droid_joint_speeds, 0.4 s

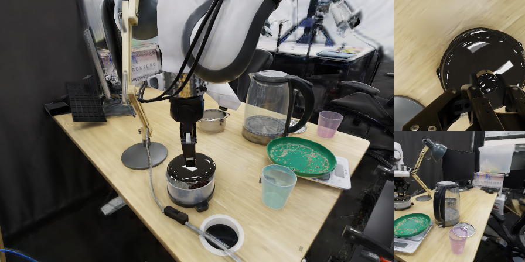R joints 17 29 9 -116 -6 143 -22, 531 265 99, -2 -1 -100, -78 63 1, 27. Camera 209 526 406, 66 -58 -49, -67 -74 -2

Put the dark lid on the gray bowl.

[0.00, 0.04, -0.01, 0.00, 0.00, 0.04, 0.00, 1.00]
